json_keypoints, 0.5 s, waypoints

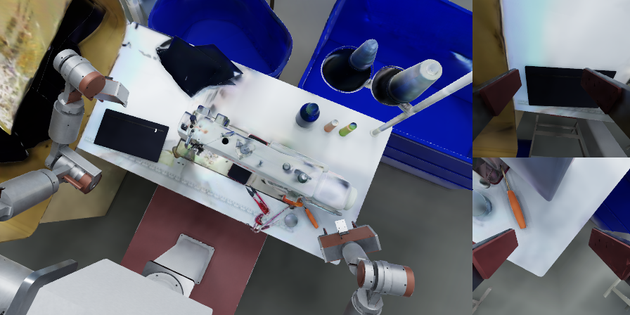R 392 -421 100, 28 0 -96, 63 -76 19, 84. L 466 424 109, -1 1 -100, 20 -98 -1, 73. Camera 339 -88 1141, 12 6 -99, 42 -91 0
{"right": {"points": [358.0, -421.0, 214.8, 359.4, -382.0, 90.0, 424.5, -460.7, 109.4]}, "left": {"points": [467.2, 423.1, 229.1, 475.5, 378.3, 108.7, 456.6, 469.2, 109.4]}}

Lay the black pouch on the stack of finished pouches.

{"left": {"points": [461.6, 393.3, 198.8, 485.6, 375.2, 78.7, 436.7, 412.6, 79.0]}}
